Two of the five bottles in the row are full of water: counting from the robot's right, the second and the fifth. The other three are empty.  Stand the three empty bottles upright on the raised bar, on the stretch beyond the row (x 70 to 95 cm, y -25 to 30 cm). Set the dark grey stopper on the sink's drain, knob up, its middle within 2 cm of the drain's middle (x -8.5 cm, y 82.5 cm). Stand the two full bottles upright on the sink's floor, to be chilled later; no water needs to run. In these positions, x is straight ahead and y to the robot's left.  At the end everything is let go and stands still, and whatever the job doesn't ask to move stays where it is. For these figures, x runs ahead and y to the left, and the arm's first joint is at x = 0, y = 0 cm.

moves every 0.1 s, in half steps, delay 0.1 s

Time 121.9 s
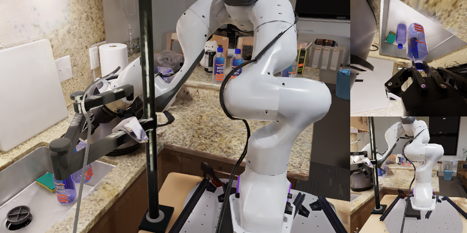C526 R420629476429571500502502400028e554528501

R473580485495506505490
R477584484493508505490
R481586483493510503490
R469580475494512503490
R456572470495512505490
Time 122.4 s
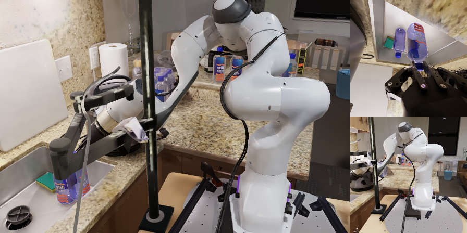C526 R416647474430571503498502400028e548546510

R433548459495512505490
R419526456495512505490
R406506454497512505490
R401492457499512504490
R418484464499510504490
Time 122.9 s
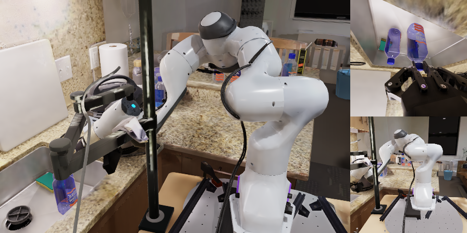C526 R403656467429570506492501400028e538558511

R429494470496510503490
R443508476496510501490
R459512485496510501490
R473524489496508499490
R486530492496506499490
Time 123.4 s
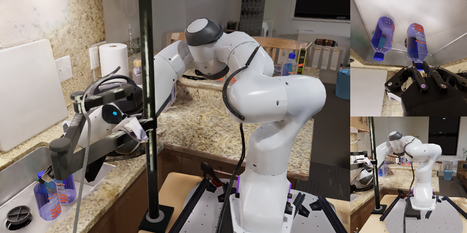C526 R392657462428569509489501401028e529563508

R493532495
R495526497
R493520495
R493514493
R493510493
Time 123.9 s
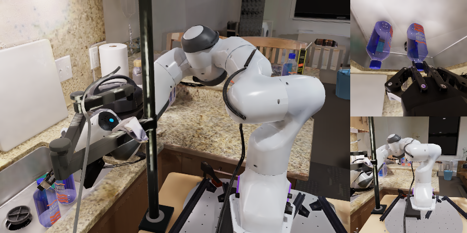C526 R392663462430571508488500401028e526568507

R493510493
R493508493
R495504493
R499504492
R501504494
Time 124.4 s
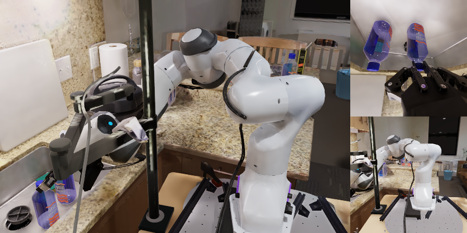C526 R390665462429570509488500401028e525569507

R501504494
R501504494
R501504494
R503504493
R503504495
R503504495
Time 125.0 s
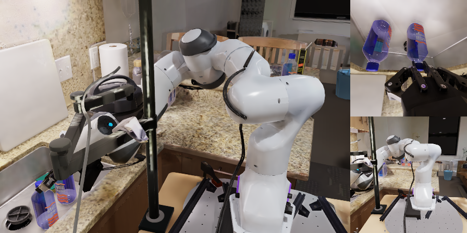C526 R390665462428569509487500401028e525570507

R504504497
R504504497
R504504497
R504504497
R504504499500500500527
R504506499500500500527
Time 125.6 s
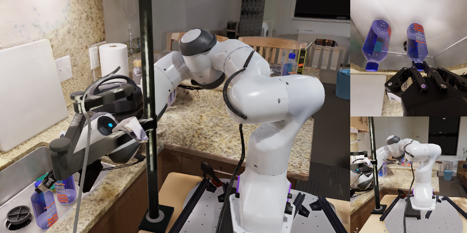C526 R390665461428569509487500401028e525570507

R504504499500500498527
R504502499500500500520
R514480501502500500511
R525458502
R543422502503496504500
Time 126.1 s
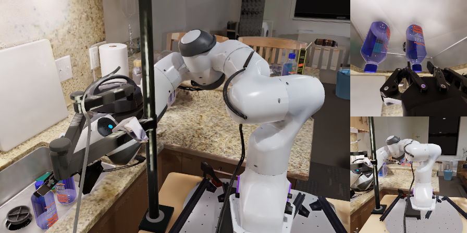C526 R391665460429569509487499401055e526569507

R558392504505492507500
R553408511507494507500
R543438512507496503500
R530466511506498501500
R518480507
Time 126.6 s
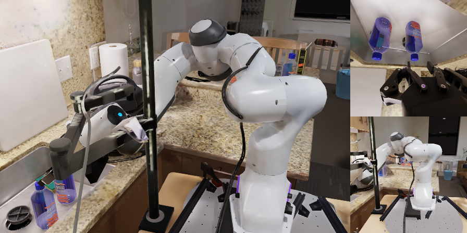C526 R397654460426567507490500401055e532563509

R509484504
R508484509
R506484509
R504486509
R503490506
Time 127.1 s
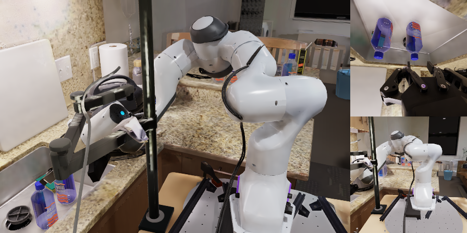C526 R398652460426567508490501401055e533560509

R502496502
hold
hold
hold
hold
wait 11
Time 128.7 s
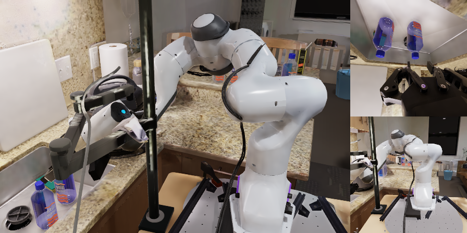C526 R398651460426567509490502401055e533559509

hold
hold
hold
hold
hold
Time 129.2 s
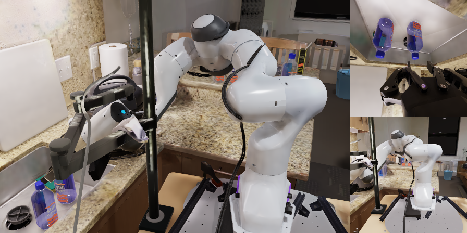C526 R398652460426567508490501401055e533559509

done
